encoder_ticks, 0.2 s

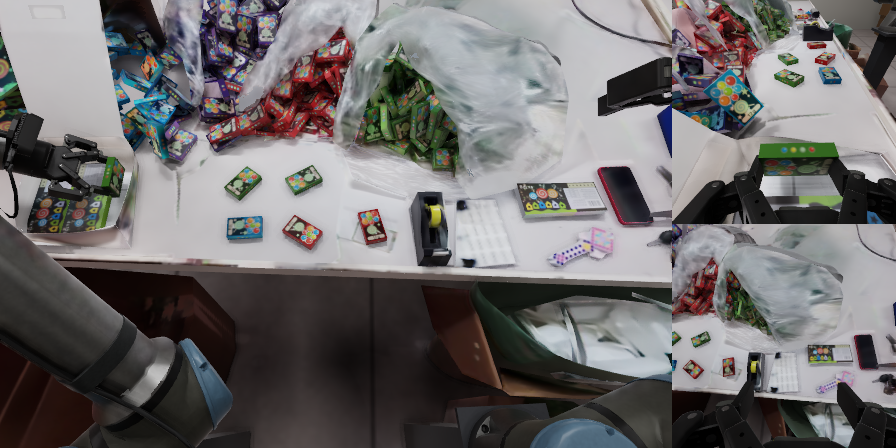R joints -73 -55 -110 -79 83 15, 378 -368 432, 47 -1 -88, -1 -100 1, 88. L joints -45 -129 -88 -96 53 148, 565 458 55, 3 -82 -57, -100 -3 -1, 74. Camera 75 5 747, 46 -4 -89, -5 -100 2
1214,1418,792,1152,2989,2221,88,1537,583,1044,960,2654,3728,74

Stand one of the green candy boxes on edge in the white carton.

1214,1418,792,1152,2989,2221,88,1526,583,1024,988,2646,3718,74
